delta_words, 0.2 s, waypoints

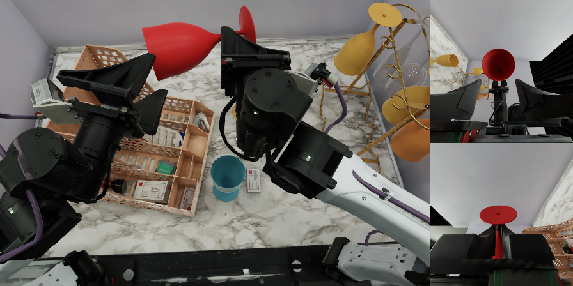R 24 346 340, 2 1 100, 1 100 -1, 10. L -102 349 260, 27 -4 96, -2 -100 -4, 86. Camera 797, -1 92 40, 100 1 0

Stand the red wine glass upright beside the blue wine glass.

R left 1 down 2 away 1 tipright 1 close 10 L right 9 up 1 away 33 tipnear 2 ccw 2 tipleft 1 open 1
